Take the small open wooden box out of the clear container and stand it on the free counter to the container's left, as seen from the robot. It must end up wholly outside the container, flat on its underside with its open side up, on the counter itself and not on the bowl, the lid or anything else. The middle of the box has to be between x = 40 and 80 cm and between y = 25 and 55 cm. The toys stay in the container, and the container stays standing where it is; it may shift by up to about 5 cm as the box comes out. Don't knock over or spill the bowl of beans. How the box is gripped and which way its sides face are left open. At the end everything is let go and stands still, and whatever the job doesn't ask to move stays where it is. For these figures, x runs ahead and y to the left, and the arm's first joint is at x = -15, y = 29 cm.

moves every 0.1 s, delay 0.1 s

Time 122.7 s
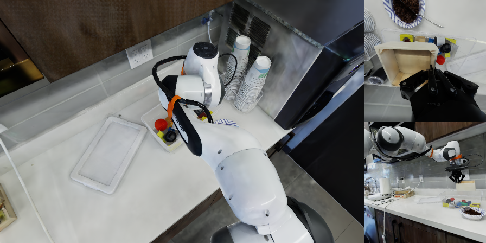C558 R498684381483597518428500430005e538616253

hold
hold
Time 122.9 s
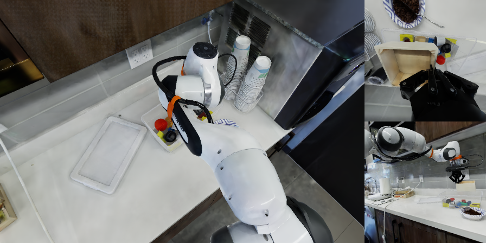C558 R497684381483597518428500430005e538616253

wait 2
R494495486
R488491473
R487490471
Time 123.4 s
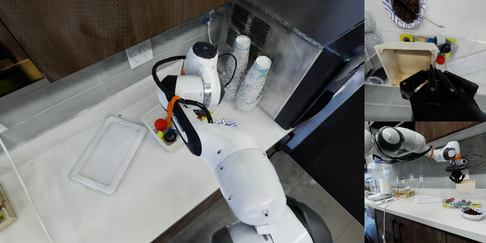C558 R497684381483597518428500430005e537615252

R485489461
R486491455
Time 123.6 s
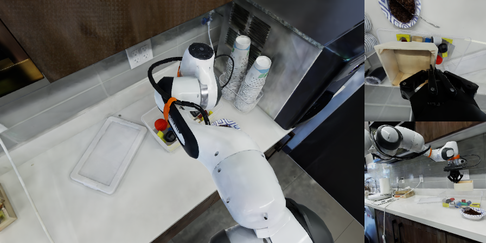C558 R494683378483597517428500430005e536613250

R486494449
R492496456
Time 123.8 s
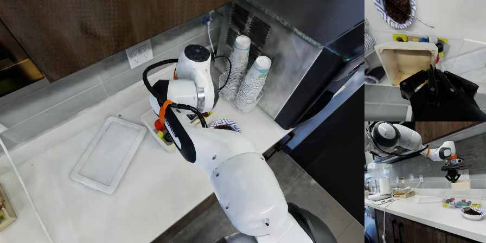C558 R491681374483597517428499430005e535609247

R491497453500500499496
R491498450
